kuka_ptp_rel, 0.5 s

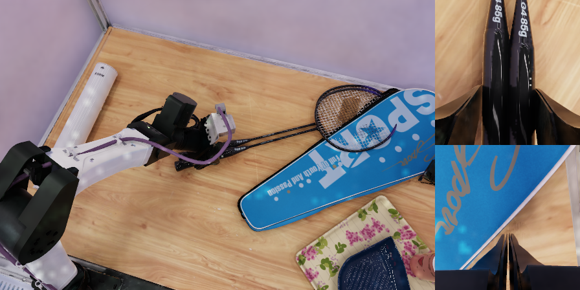R joints -19 133 108 -42 -1 -2, 486 -469 31, 38 -11 -92, -29 -96 0, 0. L joints -20 112 65 -4 32 26, 399 86 33, 33 -68 -66, -86 -51 10, 50. Camera 145 6 745, 36 10 -93, 28 -96 0

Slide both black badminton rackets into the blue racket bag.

L: PTP_REL {A1 -5.05, A2 5.34, A3 7.68, A4 -0.92, A5 -2.03, A6 -2.85}
L: GRIP(44.7)
